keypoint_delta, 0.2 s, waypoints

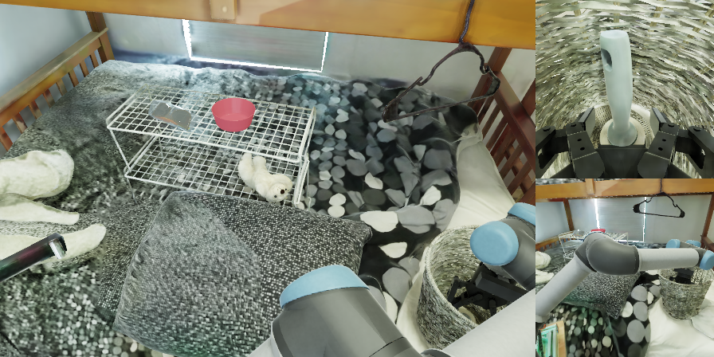R 480 797 331, -21 91 -36, -87 -1 48, 62. Camera 938, 1 71 71, 100 -1 0

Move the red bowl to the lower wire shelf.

R493402497511511530519512525
